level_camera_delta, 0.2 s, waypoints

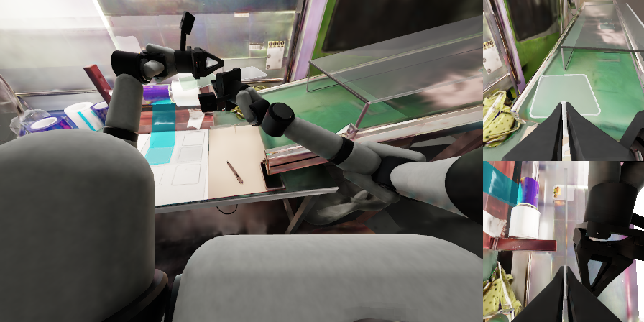R -86 177 505, -68 0 73, -3 -100 -3, 3. L -69 137 559, 91 12 40, 40 1 -92, 4. Base. Camera 547, -1 72 69, 100 1 0

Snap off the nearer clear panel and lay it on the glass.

R499503500508500482497 L500500500500500500496
